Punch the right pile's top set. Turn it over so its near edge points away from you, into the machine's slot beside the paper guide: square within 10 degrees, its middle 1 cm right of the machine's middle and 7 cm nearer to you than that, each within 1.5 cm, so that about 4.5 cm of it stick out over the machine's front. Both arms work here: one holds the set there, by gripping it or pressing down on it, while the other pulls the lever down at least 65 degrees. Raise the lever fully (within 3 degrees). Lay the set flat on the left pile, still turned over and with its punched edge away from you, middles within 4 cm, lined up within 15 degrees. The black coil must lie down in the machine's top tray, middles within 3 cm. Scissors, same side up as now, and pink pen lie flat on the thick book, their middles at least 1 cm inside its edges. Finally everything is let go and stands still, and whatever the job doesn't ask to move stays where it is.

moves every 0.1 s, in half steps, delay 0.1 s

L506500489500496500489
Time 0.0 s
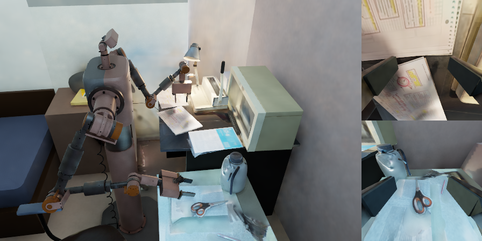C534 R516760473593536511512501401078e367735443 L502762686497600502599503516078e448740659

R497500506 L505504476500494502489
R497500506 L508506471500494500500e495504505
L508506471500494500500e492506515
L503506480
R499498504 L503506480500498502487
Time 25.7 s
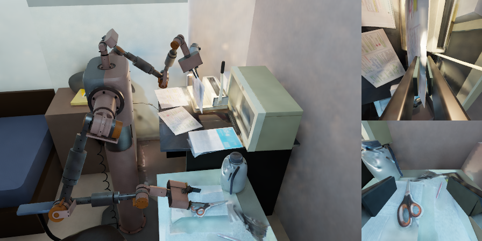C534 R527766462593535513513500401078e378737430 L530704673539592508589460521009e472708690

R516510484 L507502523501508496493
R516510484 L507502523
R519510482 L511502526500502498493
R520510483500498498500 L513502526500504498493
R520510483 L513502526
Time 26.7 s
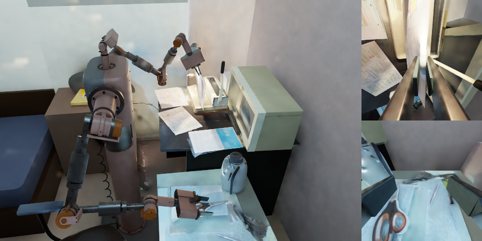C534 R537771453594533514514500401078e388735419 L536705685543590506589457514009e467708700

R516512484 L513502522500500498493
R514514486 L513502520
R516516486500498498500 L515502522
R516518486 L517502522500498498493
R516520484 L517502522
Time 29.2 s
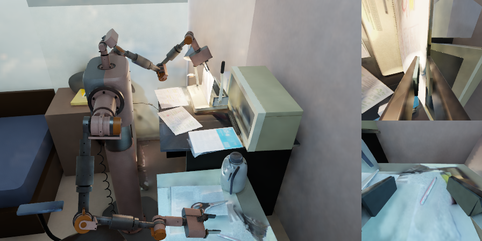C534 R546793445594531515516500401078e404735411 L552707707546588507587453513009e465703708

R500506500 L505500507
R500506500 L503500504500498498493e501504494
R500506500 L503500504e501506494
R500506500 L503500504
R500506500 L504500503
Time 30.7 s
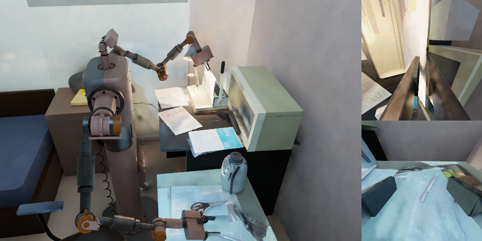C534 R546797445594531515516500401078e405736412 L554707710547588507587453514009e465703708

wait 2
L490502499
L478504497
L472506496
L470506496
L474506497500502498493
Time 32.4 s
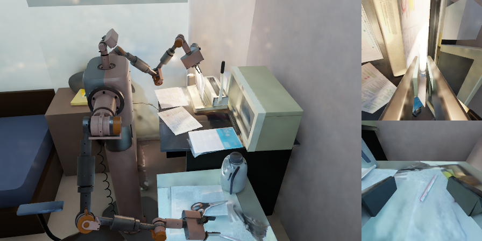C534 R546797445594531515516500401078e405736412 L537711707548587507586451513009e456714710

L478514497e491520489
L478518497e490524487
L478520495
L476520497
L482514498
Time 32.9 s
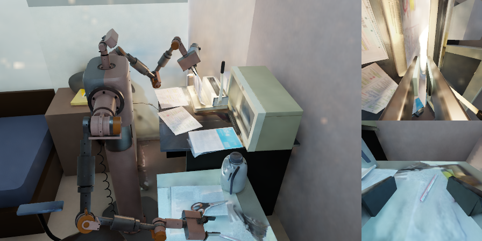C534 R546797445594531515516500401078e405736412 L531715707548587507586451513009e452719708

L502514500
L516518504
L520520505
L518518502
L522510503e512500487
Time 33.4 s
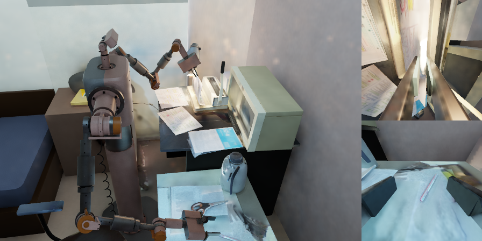C534 R546797445594531515516500401078e405736412 L532719707548587507586451513009e451721708

L526504503e516494486
L528502504
L528500504
L526502503
L526502503
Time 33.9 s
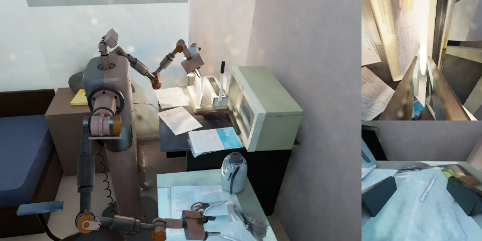C534 R546797445594531515516500401078e405736412 L539720708548588507586452513009e453720706

L527500506
L527500506
L528500504
L526500503
L524500503
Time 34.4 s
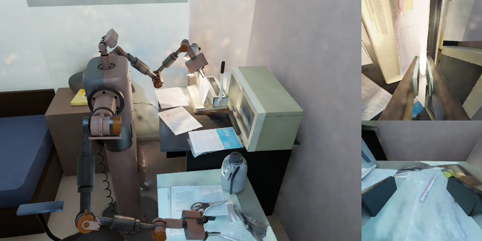C534 R546797445594531515516500401078e405736412 L546721709548588507586452513009e456717706

L524502503
L524502503
L522502503
L518502502
L516500504
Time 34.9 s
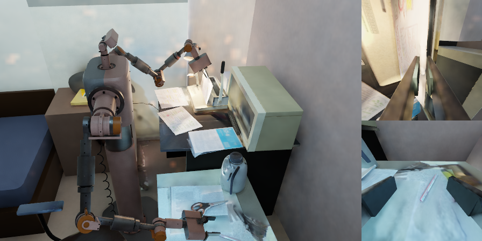C534 R546797445594531515516500401078e405736412 L552721710548588507586452513009e459714705

L514500504
L512502502
L512502502
L512502502
L510502501
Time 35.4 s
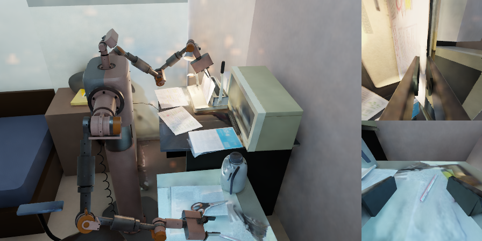C534 R546797445594531515516500401078e405736412 L556721711548588507586452514009e460712705

L510500501
L508500501
L508500501
L508502501
L506502501
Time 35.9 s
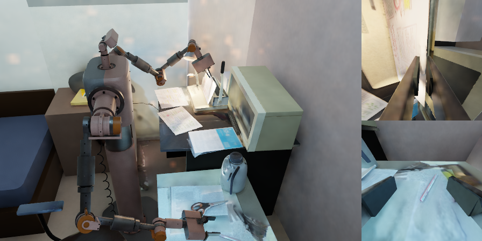C534 R546797445594531515516500401078e405736412 L558721711548588507586452514009e462711705

L506500501
L506500501
L504500501
L504500501
L506500501
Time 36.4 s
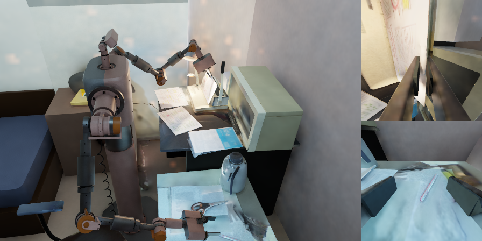C534 R546797445594531515516500401078e405736412 L559722711548588507586452514009e462711705

L506500501
L504502501
L504502501
L504500501
L504500501
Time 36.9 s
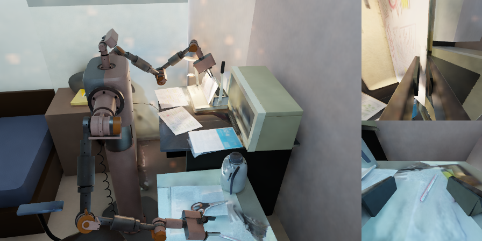C534 R546797445594531515516500401078e405736412 L560722712548588507586452514009e463710704

L506500501
hold
hold
hold
hold
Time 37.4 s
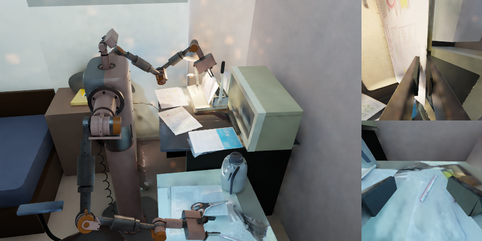C534 R546797445594531515516500401078e405736412 L561722712548588507587452514009e463710704

R502502500500500498495 L488500498
R504504501500500498495 L476498497
R504506501 L470498496
R502506502 L470498496502500502493
R502506502 L478500497
R502506500500500500494 L478500497
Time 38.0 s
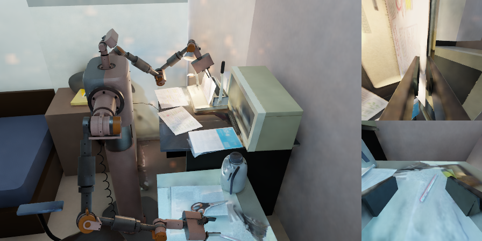C534 R546798445594531515516500401074e406736412 L556721710547588507587452513009e461712705

R504506501500500500494 L472500496
R504506501 L470498496
R504504501 L472500496
R502504500 L478500497
R502504500500500500494 L478504497
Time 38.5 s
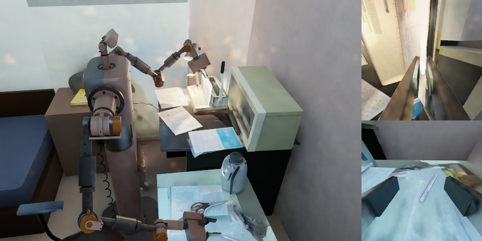C534 R547799445594531515516500401070e407737412 L549721709547588507587452513009e458715705

R504506501500500500494 L474508497
R504506503 L470510496
R504506501 L472508496
R502504500 L478508497
R502504500500500500493 L478512497
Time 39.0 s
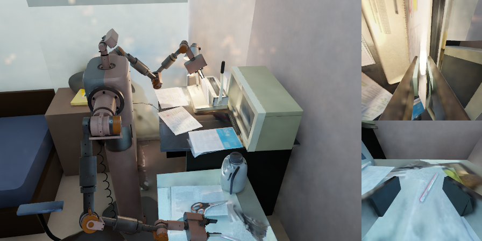C534 R548801445594531515516500401065e408737413 L543722709547588507587452513009e454719706

R504506503500500498493 L476514495
R504506501 L474516495e487520488
R504506501 L476516497e487520488
R502504500 L480514497
R502504500500500500494 L480516497500498502493
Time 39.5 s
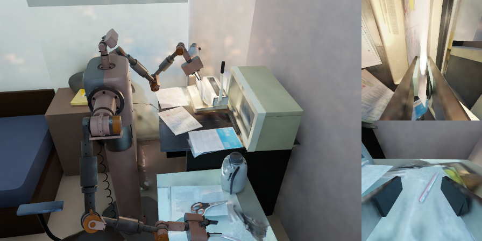C534 R549802445594530515516500401060e410738413 L537726708547588508587452513009e450724705

R504506503500500500494 L478518497
R504506503 L478518497
R504506501 L478520497
R502504500 L482516498
R502504500500502500493 L480516497
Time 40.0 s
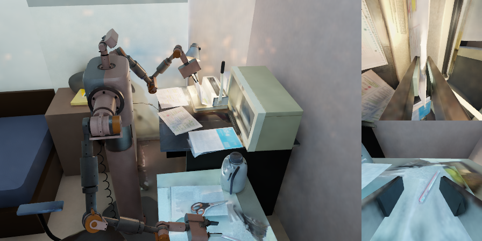C534 R549803445594530515516500401055e411738414 L532730707547588508587453513009e446728704

R504506501500502500493 L478518497500500502493
R504506501 L478520495e486518486
R502506500 L478520495e484520484
R502506500 L482516498
R504506503500500500493 L482518498
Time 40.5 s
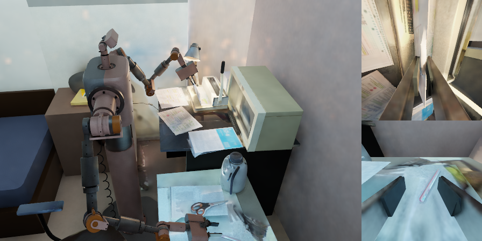C534 R550805445594531514515500401049e411739415 L527735706546588508587453513009e441732702

R504506503500500500493 L482522498
R502504500 L480524497
R502506500 L480522497
R502506500 L484518498e488516484
R502504500 L484520498e487516480
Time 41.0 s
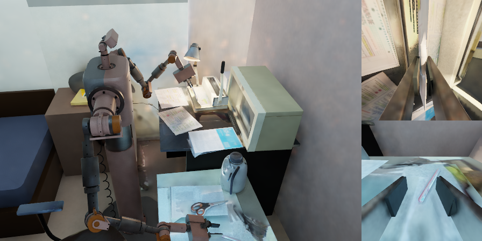C534 R551806445594531514515500401044e412740415 L522740706546589508588454513009e436737701

R502506500 L484524496
R504506503 L482526496
R504504503 L484520498
R502504500 L486522498
R502506500 L486524498
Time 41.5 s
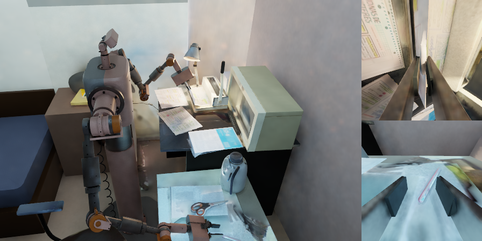C534 R551807445594531514515500401044e413740416 L519745705546589508588454513009e431741698

R502506500 L486524498e487516480
R502506502500500498495 L488522496499500504493e491514479
R502506500500500498495 L488520496
R502506500 L488518498
R502504500 L488516498500500502493
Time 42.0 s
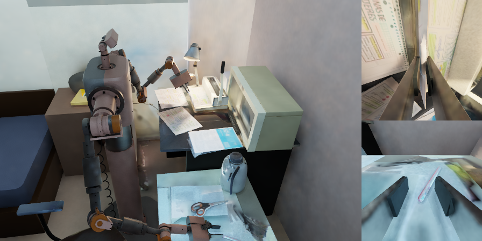C534 R552809445594530514515500401040e414741417 L516750705545589508588455513009e427744695

R502504502 L490514499
R502504502 L490514499500500502493e496508483
R502504500 L490514499e498508482
R500504500 L492512497498500502493
L492510499
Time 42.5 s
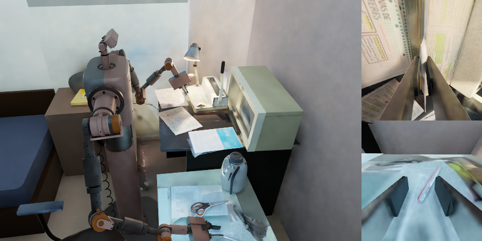C534 R552810445594530514515500401040e415741417 L514753704544589508588455513009e425746692

R502502500 L492510499499500504493
R502502500 L494510499
R500502502 L494508499e500506484
R500502502 L494510497e502506482
R502502500 L494512499
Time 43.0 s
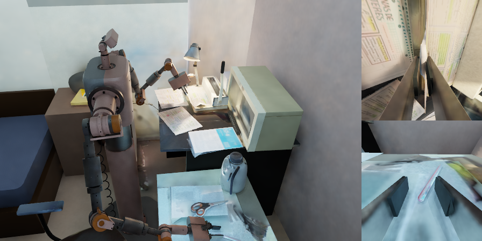C534 R552810445594530514515500401040e416741417 L512754704544590508589456513009e424746691

R502502500 L496510499499498504493
R500502500 L496510499
L496510499
R500502500 L496510497
L496510497e504504482
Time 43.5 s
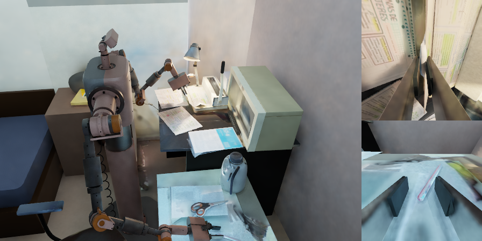C534 R552811445594530514515500401040e416741417 L511756704542591508590458513009e424747689

R500502500 L498512500497500504493e507504481
R500502500 L498506498
R502502500 L498504498
L498504500
R500502500 L496506499
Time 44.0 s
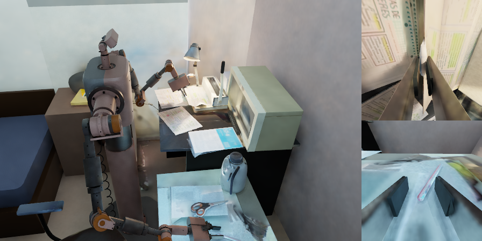C534 R552811445594530514515500401040e416741417 L511758704540591507590459514009e424748687

L496506499
R500502500 L498504500e506502487
Le508502487
hold
hold
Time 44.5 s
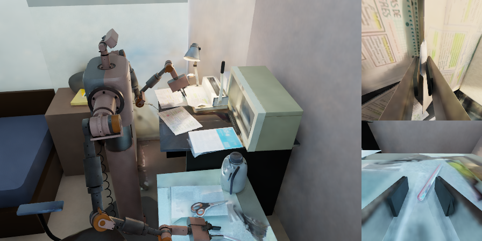C534 R552811445594530514515500401040e416741418 L510759704540591507590459514009e424748685

hold
hold
R498506498500500502494
R496508497500500502494
R496510497500500500495
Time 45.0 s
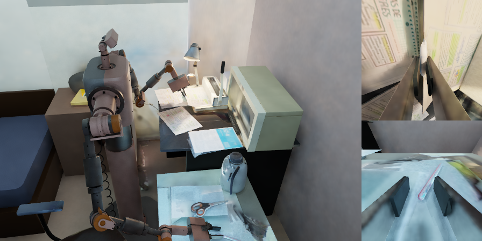C534 R552812445594530514515500401036e416742418 L510759704540591507590459514009e424748685

R497510496
R499510496
R498510500
R500508500
R500508500
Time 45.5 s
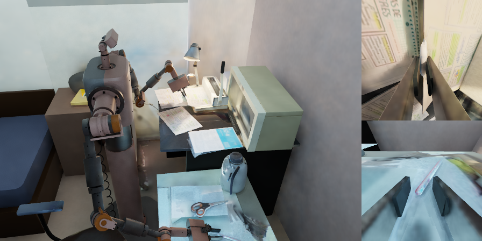C534 R552814445594530514515500401033e417742418 L510759704540591507590459514009e424748685

R500500500
R500500500
hold
hold
R500498500
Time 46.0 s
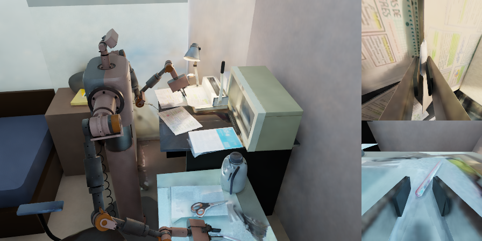C534 R552814445594530514515500401033e417742419 L510759704540591507590459514009e424748685

R500496500
R497496490500510500494
R494498481500520498494
R494500481502520498500
R498500488502512500500
R497500490502510500494
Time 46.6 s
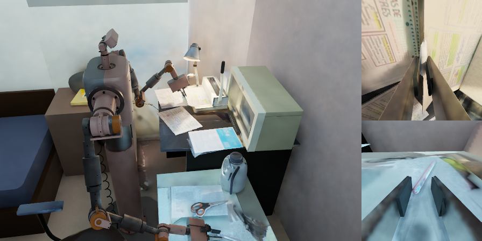C534 R551814443596529504505500400029e412746426 L510759704540591507590459514009e424748685

R496500485502514500494
R496500485502516500500
R496500485500516500500
R497500490500510500500
R499500496
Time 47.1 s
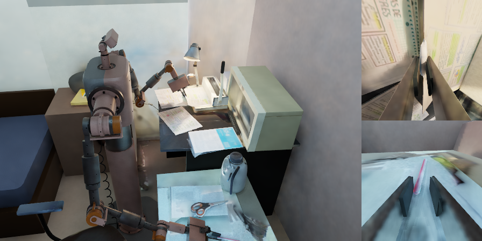C534 R550814439595529493493500400024e408750435 L510759704540591507590459514009e424748685

hold
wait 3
R502502500
R506502503
R507502505502500502500
R507502505
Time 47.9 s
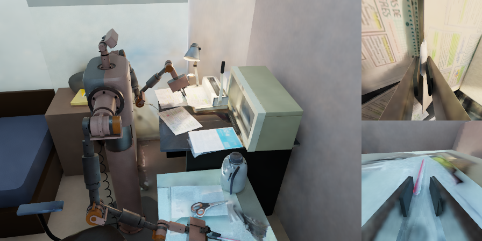C534 R551814439595530492492500400024e408750437 L510759704540591507590459514009e424748685

R504504503
R502506500
hold
hold
R498502500500500500477
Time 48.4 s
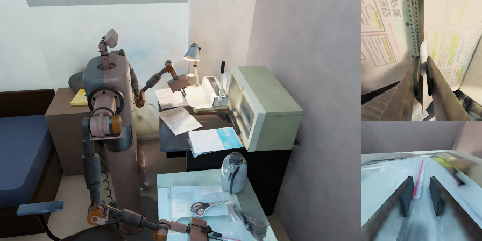C534 R552814439595530492492500400024e409750437 L510759704540591507590459514009e424748685

R498502500500500500477
R500502502500500500492
R500500500500500500493
R500500500500500500493
R500490500
R500480500
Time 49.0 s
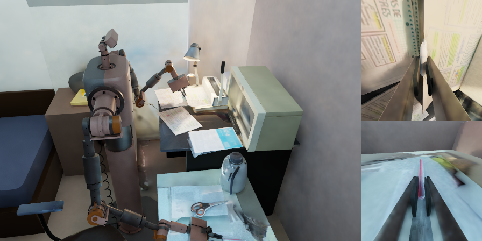C534 R552814439595530492491500400009e409750437 L510759704540591507590459514009e424748685

R500466498
R500454500
R487424506501500496493
R474400515499502492493
R468390516500502488493
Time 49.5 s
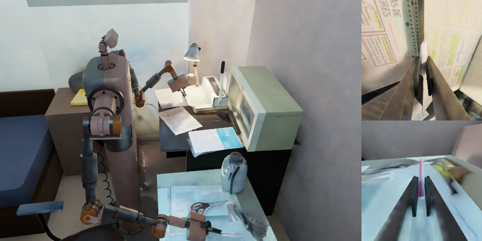C534 R550802441595530493492500400009e402749439 L510759704540591507590459514009e424748685

R466392516502502488493
R465392518499502490493
R466392516499502490493
R466392516499502490493
R466392516499502490493
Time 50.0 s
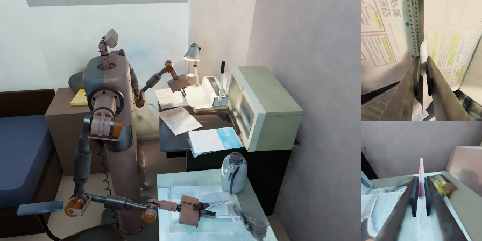C534 R541774446597521492491501400009e387747448 L510759704540591507590459514009e424748685

R466390516499502490493
R466390516499502490493
R479436507499502494493
R494480499
hold
